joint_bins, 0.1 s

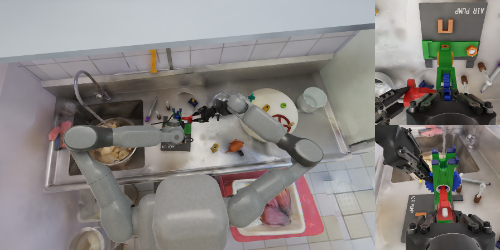R joints 37 27 -78 98 60 -22 -50, 489 -97 234, 10 70 -70, 99 -14 0, 32. L joints -54 -69 86 -114 19 1 64, 473 -8 243, 49 -6 -87, 13 99 0, 12. Camera 75 -44 1285, 34 -2 -94, -10 -100 -2

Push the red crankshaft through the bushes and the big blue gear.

128 128 128 128 128 128 128 1 128 128 128 128 128 128 128 0
